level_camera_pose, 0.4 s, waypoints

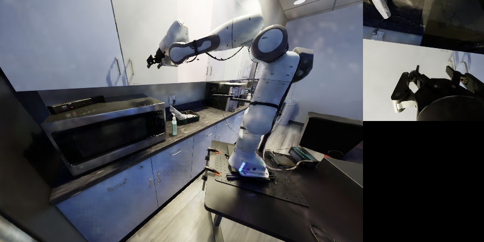R -215 -37 860, -64 57 51, -62 0 -79, 87. Camera 544, 1 42 91, 100 -2 0
R446491465436557551438500421087

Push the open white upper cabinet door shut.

done
